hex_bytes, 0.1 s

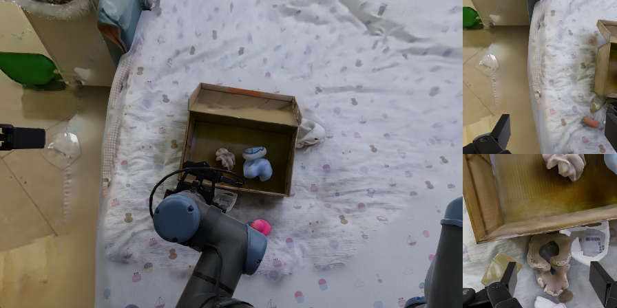R -77 833 313, 5 89 44, 95 11 -31, 71. L -328 461 275, 3 86 50, 100 -1 -5, 88. Camera 921, 0 88 47, 100 0 0

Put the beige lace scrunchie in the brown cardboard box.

8008028357FE8067F82DF800800800800800800000
